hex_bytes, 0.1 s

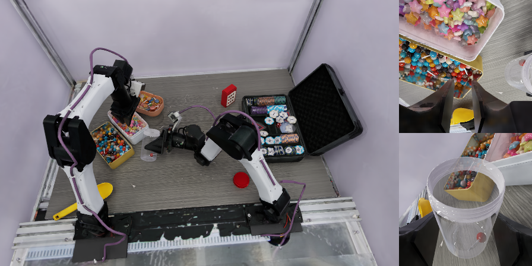R -208 815 474, -97 -2 23, 15 70 70, 64. L -303 753 543, -1 99 15, 94 6 -34, 24. Camera 894, -2 84 54, 100 2 0

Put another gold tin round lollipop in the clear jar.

800800800800800800C1170B7418907EA7C1957BC2
